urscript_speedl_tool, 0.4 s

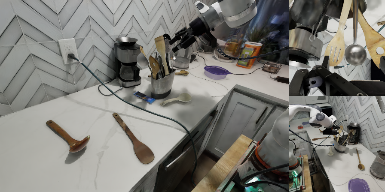R 136 166 697, -74 67 6, 3 13 -99, 83. Camera 465, 3 54 84, 100 -5 0

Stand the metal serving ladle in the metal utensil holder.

halt
